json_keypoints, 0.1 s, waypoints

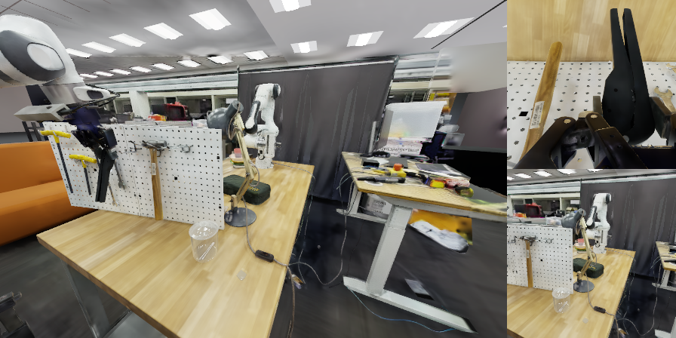R 471 273 314, 25 2 -97, -28 96 -5, 49. Camera 244 -422 451, 83 46 -30, 49 -87 2
{"arm": {"points": [441.1, 270.2, 430.7, 480.3, 240.2, 316.0, 461.4, 306.1, 312.9]}}

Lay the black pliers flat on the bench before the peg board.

{"arm": {"points": [437.0, 270.2, 436.4, 462.6, 257.3, 319.0, 454.6, 285.1, 317.8]}}
